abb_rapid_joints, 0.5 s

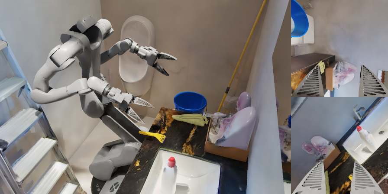R joints -131 -11 -1 -161 65 -21 -46, 437 -195 196, 91 1 -41, -30 -67 -68, 88. L joints 126 -9 -7 -166 -97 9 55, 444 245 268, 94 -1 -34, 34 3 94, 119. Camera 803 -1230 1063, -28 78 -56, 94 34 0
T_ROB_R: MoveAbsJ [-130.5,-10.6,-1.4,-161.3,64.8,-21.3,-46.1], vmax, fine, tool0;
T_ROB_R: g_MoveTo 88.3;
T_ROB_L: MoveAbsJ [126.4,-9.0,-7.4,-166.4,-96.9,9.3,54.5], vmax, fine, tool0;
T_ROB_L: g_MoveTo 118.9;

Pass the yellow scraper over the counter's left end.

T_ROB_R: MoveAbsJ [-125.2,-20.0,-14.7,-154.5,40.3,-31.6,-48.4], vmax, fine, tool0;
T_ROB_R: g_MoveTo 68.5;
